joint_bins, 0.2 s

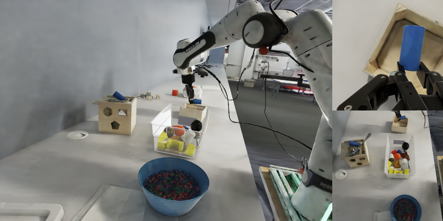R joints -23 34 -22 -84 -3 115 -60, 499 -490 95, -20 -16 -97, -35 93 -8, 25. Camera 355 626 359, 24 -93 -29, -96 -27 8

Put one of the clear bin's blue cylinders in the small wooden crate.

125 131 130 124 128 136 127 0
